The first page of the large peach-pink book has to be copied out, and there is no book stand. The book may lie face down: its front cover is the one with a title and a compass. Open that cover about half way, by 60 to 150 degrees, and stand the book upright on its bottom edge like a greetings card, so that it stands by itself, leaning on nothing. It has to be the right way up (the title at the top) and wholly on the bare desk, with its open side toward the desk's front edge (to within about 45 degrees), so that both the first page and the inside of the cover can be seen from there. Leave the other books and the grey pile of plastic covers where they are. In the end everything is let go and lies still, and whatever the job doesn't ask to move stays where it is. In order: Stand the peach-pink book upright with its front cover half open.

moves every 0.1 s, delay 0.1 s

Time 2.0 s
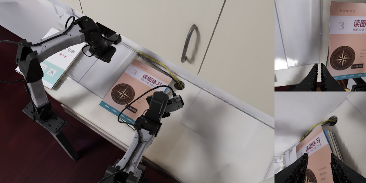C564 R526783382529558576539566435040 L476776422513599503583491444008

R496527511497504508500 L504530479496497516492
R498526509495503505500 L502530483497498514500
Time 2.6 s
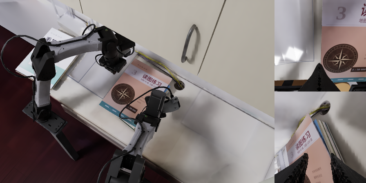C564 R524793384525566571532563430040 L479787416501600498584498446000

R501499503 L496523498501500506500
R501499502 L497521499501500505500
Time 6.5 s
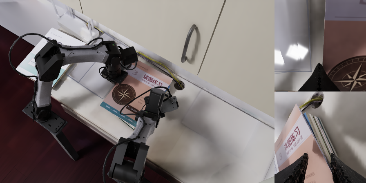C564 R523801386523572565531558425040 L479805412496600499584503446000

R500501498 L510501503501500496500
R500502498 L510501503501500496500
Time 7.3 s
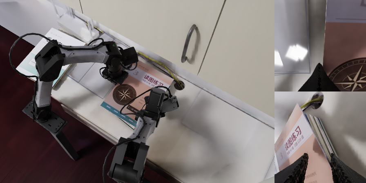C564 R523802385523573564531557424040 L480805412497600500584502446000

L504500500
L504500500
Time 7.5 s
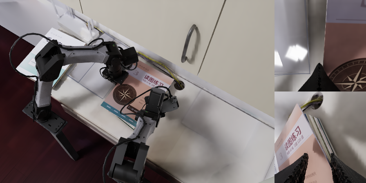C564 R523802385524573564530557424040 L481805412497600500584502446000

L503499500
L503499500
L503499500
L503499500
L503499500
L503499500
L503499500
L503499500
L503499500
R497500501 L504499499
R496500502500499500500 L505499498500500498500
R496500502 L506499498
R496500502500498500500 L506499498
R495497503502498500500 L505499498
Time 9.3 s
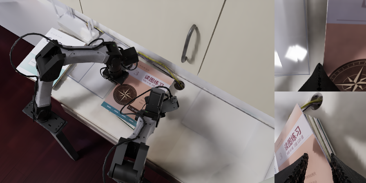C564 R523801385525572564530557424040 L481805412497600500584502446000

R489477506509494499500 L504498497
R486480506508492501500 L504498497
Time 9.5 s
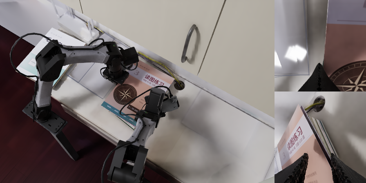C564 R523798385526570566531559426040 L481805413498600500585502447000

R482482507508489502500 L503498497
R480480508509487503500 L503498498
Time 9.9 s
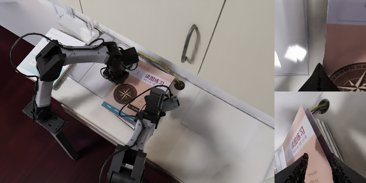C564 R523795386524568569534561429040 L481805412498600500585502447000

R475478509510482506500 L503498498
R473479509510480506500 L502498499
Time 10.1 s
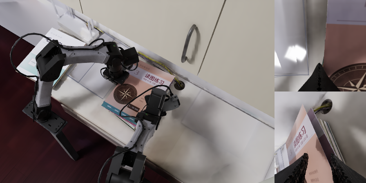C564 R523793386522566572535563431040 L481805412498600500584502447000

R471478510510478507500 L502498499
R468477510511476508500 L502498499
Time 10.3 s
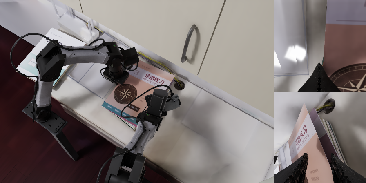C564 R523792386518565574538565433040 L481805412498600500584502447000

R467476510511474508500 L502498499
R465474510512473509500 L500499500
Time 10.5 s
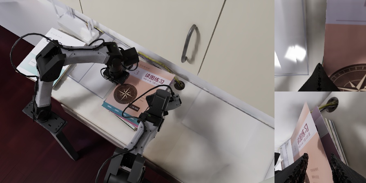C564 R523791386514564576540567437040 L482805412498600500584502447000

R462474510513471510500 L499499500
R461474509514470511500 L498499501
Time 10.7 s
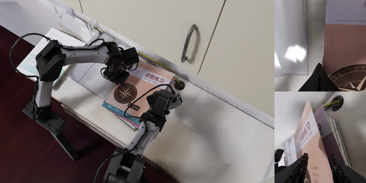C564 R522789387507562579542569442040 L482805412498600500585502447000

R459474508514468511500 L497499501
R470477505513472509500 L489500504501500503500
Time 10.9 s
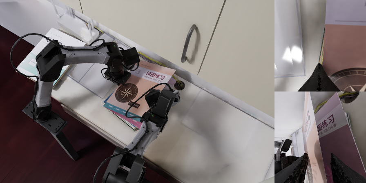C564 R516786388491556582545576453040 L484805412501600500584499446000

R474481504512473509500 L487500505500499504500
R481493502506479508500 L486501505500499505500
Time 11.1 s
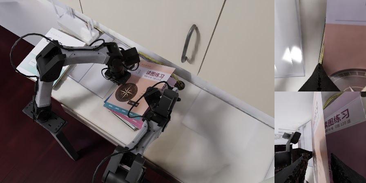C564 R514783389479551584546580463040 L484805411501600500584499446000

R487501501500485507500 L485500506500499505500
R483504496497486506500 L484501506500499505500
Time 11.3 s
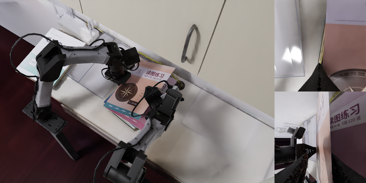C564 R512783390471549582545583467040 L484805412502600500584498446000

R478504492495485506500 L484501506500499505500
R475503489494483506500 L484501506500499505500
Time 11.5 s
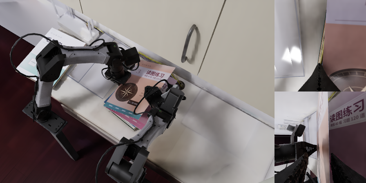C564 R511783390466550580545583467040 L484804411502600499584498446000

R474502489493482507500 L483501506500499505500
R476502489493481506500 L483502506500499506500
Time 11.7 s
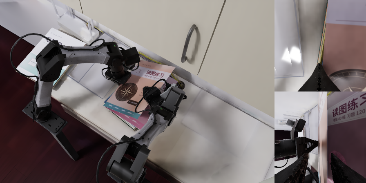C564 R509784389459551576545583468040 L485804411503600499584497446000

R478501489493481506500 L481502507501499506500
R482500489493481506500 L481502507501499506500
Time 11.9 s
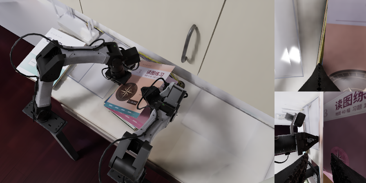C564 R507784388452553570545583468040 L485804411503600499584497446000

R486499488493482506500 L482502505501500506500
R488498488493483506500 L483502505501500506500
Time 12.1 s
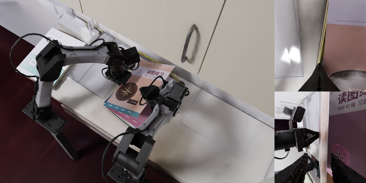C564 R506783388446554564546583469040 L485804412503600499584497446000

R489498487493484507500 L485502503501500506500
R490497487493484508500 L486502500501500505500
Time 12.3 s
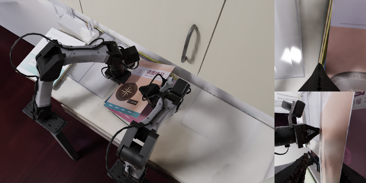C564 R505783388440555558547583471040 L484804413503600499584497447000

R492496487492485508500 L488502499501500505500
R496496490493487507500 L491501500501500504500
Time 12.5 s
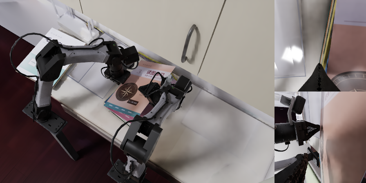C564 R505783388435555552548583471040 L482805412500600498584499446000

R497497493495490506500 L495498502
R497497494496493506500 L498498502
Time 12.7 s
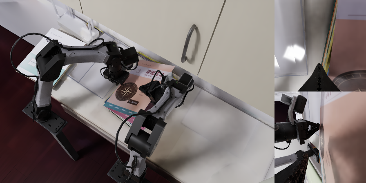C564 R506782389432556547548583472040 L481806412498600498584501446000

R497498494496495505500 L500498502
R498498496497497505500 L501498501
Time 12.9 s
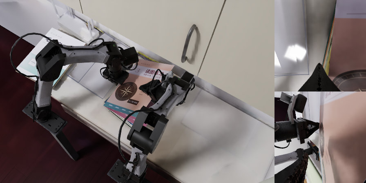C564 R506782389430556545549583473040 L481806412497600499584501446000

R499499498498498504500 L501498501
R500499500498499504500 L502498500
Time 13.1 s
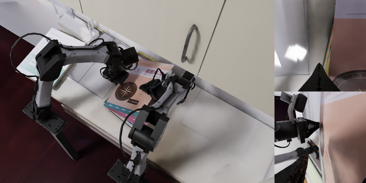C564 R506782389430555544549583473040 L481806412497600499584502446000

R501499501498499504500 L502498500
R500499499498500504500 L502498500
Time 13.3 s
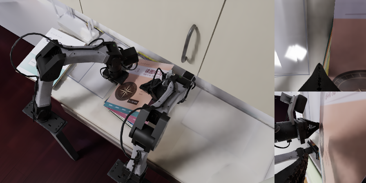C564 R507782390430555544549583474040 L481806412497600499584502446000

R499499497498500504500 L502498500
R498499495498500504500 L502498500
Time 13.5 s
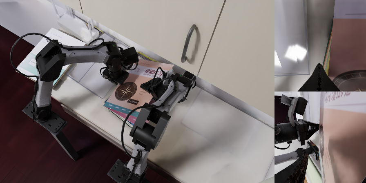C564 R507782391429555544549583474040 L481806412497600499584502446000

R498499495498500504500 L501498500
R498499495498500504500 L501498500
R498499495498500504500
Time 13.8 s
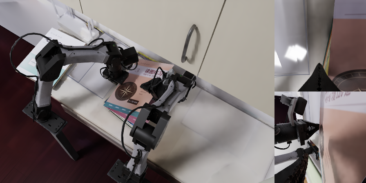C564 R507782391429555544549583474040 L481805412498600499584501446000

R498499495498500504500
R498500497499500503500
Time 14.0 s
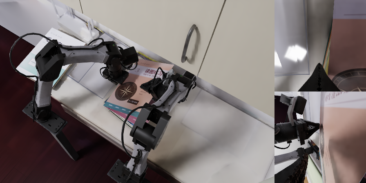C564 R507782390428554544547584473040 L481805412498600499584501446000

R498500498
hold
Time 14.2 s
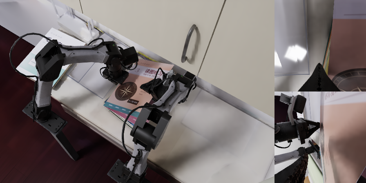C564 R506782390428554544546584473040 L481805412498600499584501446000

hold
hold
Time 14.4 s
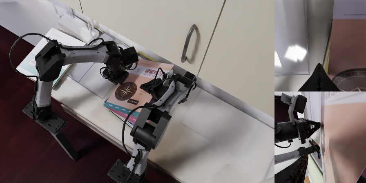C564 R506782390428553544546585473040 L481805412498600499584501446000

hold
R504503501500498501495 L493489506502500498500
R509505504500496502495 L485478511504500497500
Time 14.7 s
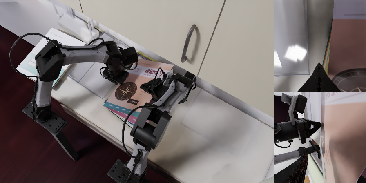C564 R506782390427553544546585473038 L481805413498600499584501446000

R510504505500496502500 L483477512505500497500
R508502504502496501490 L474479514506501498500
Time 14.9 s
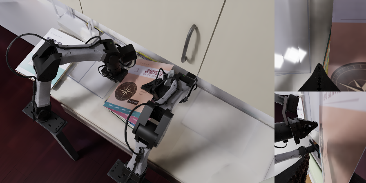C564 R509784391426552542545585473036 L480798415504600503585498448000

R505498502503496501490 L468486515505502500500
R504497502503497501494 L470494513504502502500
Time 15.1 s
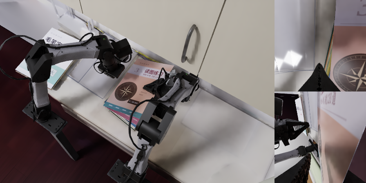C564 R509784391424551541545586474027 L476794417506600505585498448000

R503497502502498500485 L470493516505502501500
R502498500501499500485 L468492518506502500500
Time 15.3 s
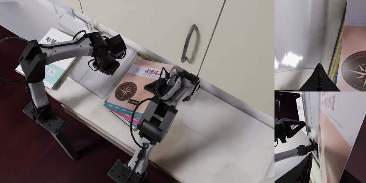C564 R510785391424550540544586476019 L472791420507599508585498448000

R501497501501499499492 L472496515505502500500
R501497501500499499487 L472493518506502499500
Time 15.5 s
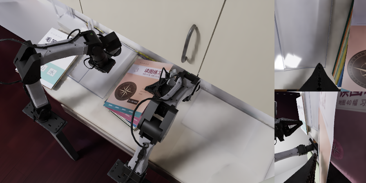C564 R510784391423550540544586476012 L466789423508599511586498449000

R502497501500500499488 L472493519507503499500
R501499501 L476497516505503499500
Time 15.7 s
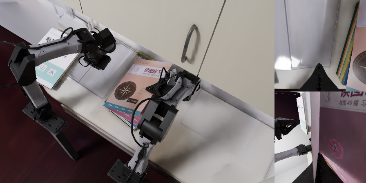C564 R510784392423550540544586477001 L462786425509599513586499449000

L486500511504503500500
L496505504502504501500
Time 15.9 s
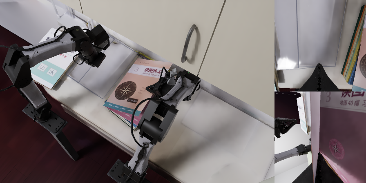C564 R510784392423550540544586477001 L459784428511598516586499449000

R500486497501504501499 L499509501501503502500
R500471493503509503499 L500509501500502502500
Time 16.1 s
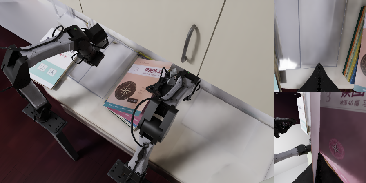C564 R510784392423550540544586477001 L458784428511598516585499448000

R499457489504513505499 L500509501
R497457490505512504499 L500509501
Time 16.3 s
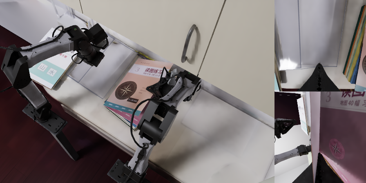C564 R511780390425550544542587474001 L458784428511598516585499448000

R495453491506513505499 L500508501
R495455491506515507499 L502506502
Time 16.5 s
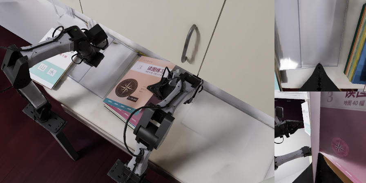C564 R510773388427548549541588474001 L458786427509598515585500447000

R496452489507517508499 L504503503
R497460493506513506499 L503503503
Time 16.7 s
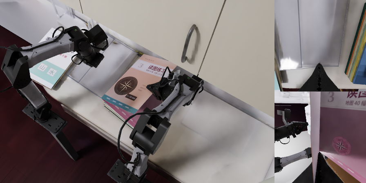C564 R510768386430546555536589471001 L458786428510598516585500447000

R499458493508514505499 L502503502
R500458492509515506499 L501503501
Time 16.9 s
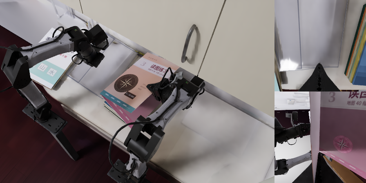C564 R510763385433544560533590470001 L458785428510598516585500447000

R501459489510516505499 L501503500
R502453487512518504499 L500502500
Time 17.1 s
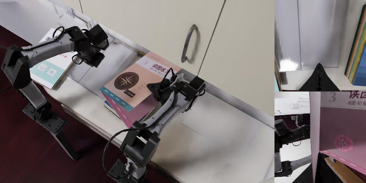C564 R510758382438542566528591469001 L458786428510598516585500447000

R503451486513519504499
R503458489512516503499
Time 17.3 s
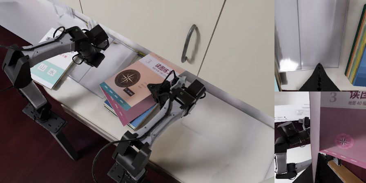C564 R510752379444539573523592469001 L458786428510598516585500447000

R506457488512517503499
R507456487513518502499
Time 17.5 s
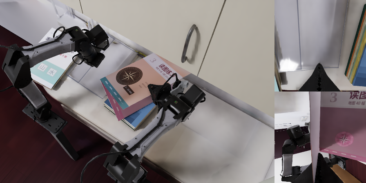C564 R511746377451536579519593470001 L458786428510598516585500447000

R507464490512515501499
R507461489512516499499
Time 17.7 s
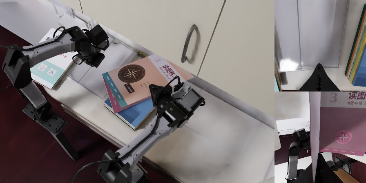C564 R512742374459533585514595471001 L458786428510598516585500447000

R510460489512519497499
R515461487512523495499
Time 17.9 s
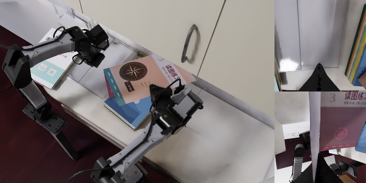C564 R512738372465530589510595472001 L458786428510598516585500447000

R517460487512526492499
R520463490511527490499
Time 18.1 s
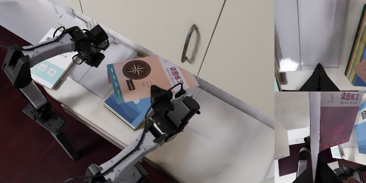C564 R513733369477527593508596474001 L458786428510598516585500447000

R524468492510528489499
R527472494509529488499
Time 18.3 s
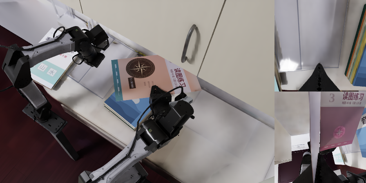C564 R515730367488527596507596474001 L458786428510598516585500447000

R529472495508530486499
R529472496508531484499
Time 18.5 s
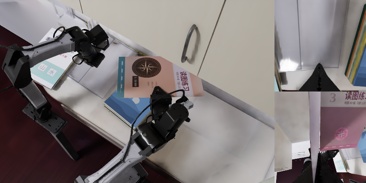C564 R518730366502528596505596472001 L458786428510598516585500447000

R529471496509531483499
R532470495509532481499
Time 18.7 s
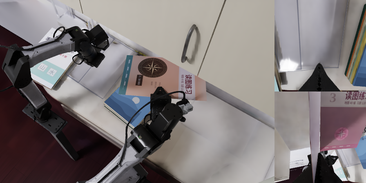C564 R519730366513530595506595469001 L458786428510598516585500447000

R535469494509533480499
R537468493509534479499
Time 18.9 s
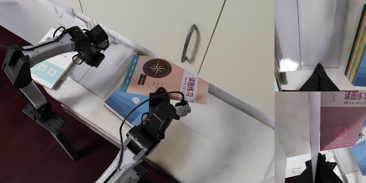C564 R522731366525532591507594465001 L458786428510598516585500447000

R538467491510535478499
R538466488510535477499
